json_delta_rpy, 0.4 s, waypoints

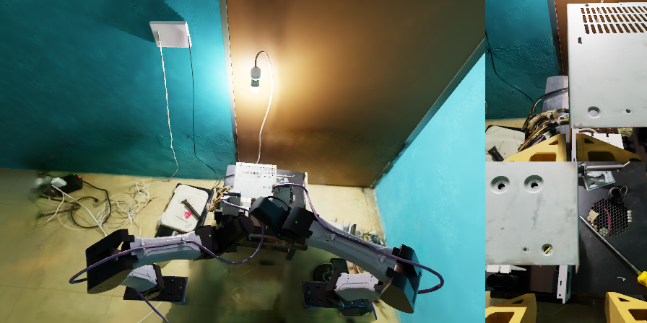R 234 -92 196, 65 3 -76, -3 -100 -6, 37. L 264 51 189, 95 -4 -32, -5 -100 -2, 1. Camera -112 8 999, 55 1 -83, 3 -100 1

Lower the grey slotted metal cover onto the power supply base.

{"right": {"position": {"x": 16.5, "y": -4.5, "z": -8.3}, "rotation": {"roll": -3.6, "pitch": -2.4, "yaw": -0.6}, "grip": 0.41}, "left": {"position": {"x": -0.1, "y": -0.9, "z": -0.1}, "rotation": {"roll": 0.0, "pitch": 0.3, "yaw": -0.3}, "grip": 0.00}}
